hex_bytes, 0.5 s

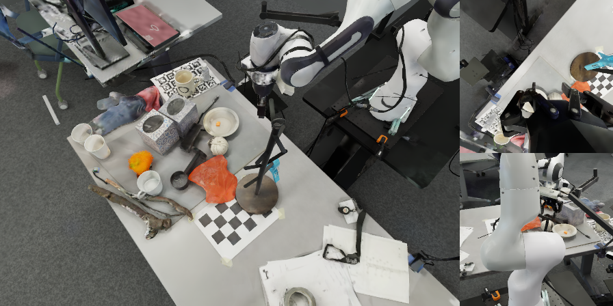R 121 910 661, 6 100 -6, -14 -6 -99, 69. Camera 1128, 0 89 46, 100 0 0

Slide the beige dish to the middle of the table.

3DC7659D384F750BD636D
